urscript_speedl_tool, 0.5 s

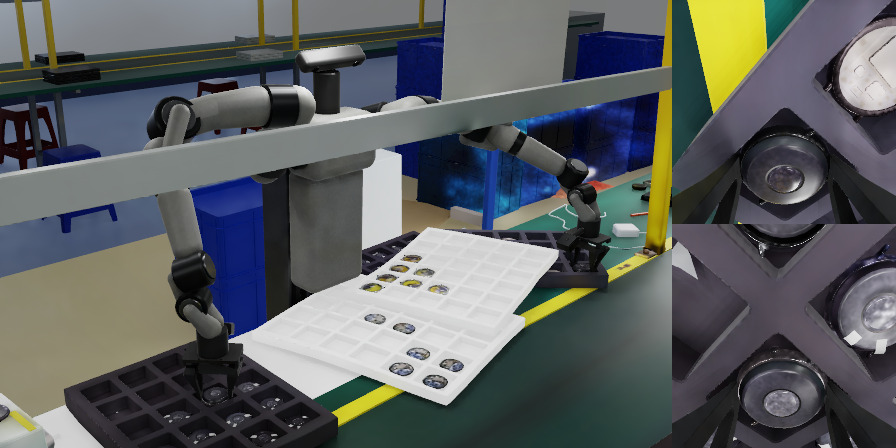R -224 790 1240, 0 100 1, 100 0 -5, 53. L 645 793 1845, 0 100 0, -64 0 76, 52. Base. Camera 833, 0 34 94, 100 0 0

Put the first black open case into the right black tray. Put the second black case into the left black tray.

speedl(in_tool([-0.002, -0.003, 0.001, 0.00, 0.00, 0.00]), a=5) # right
rq_move(63) # right
speedl(in_tool([-0.002, 0.000, 0.000, 0.00, 0.00, 0.00]), a=5) # left
rq_move(65) # left
set_base([0.000, 0.000, 0.000])
